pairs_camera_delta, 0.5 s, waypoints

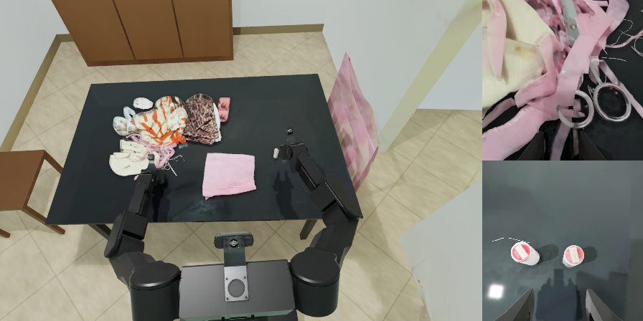R 220 -47 1353, -9 -6 99, 98 -16 8, 37. L -407 57 1393, 1 -19 98, 100 1 -1, 24. Camera 1211, 0 -55 -84

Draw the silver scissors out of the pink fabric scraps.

R: position x=-25 y=+1 z=-29 rotation rx=+4.2 ry=-7.5 rz=-12.5 grip=+1 | L: position x=+8 y=+1 z=+5 rotation rx=+0.1 ry=+0.4 rz=-0.2 grip=-9
